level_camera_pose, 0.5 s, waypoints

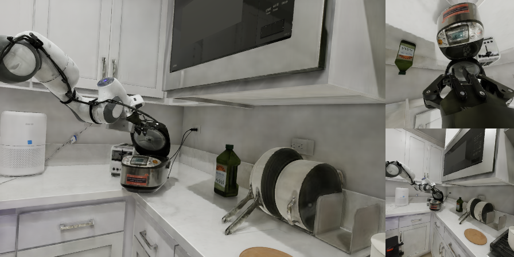R -246 83 1158, 29 61 74, -93 -2 38, 29. Camera 391, 0 4 100, 100 -8 0
R438521539529561574407498538029

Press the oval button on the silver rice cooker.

R436524534529564571407500537087
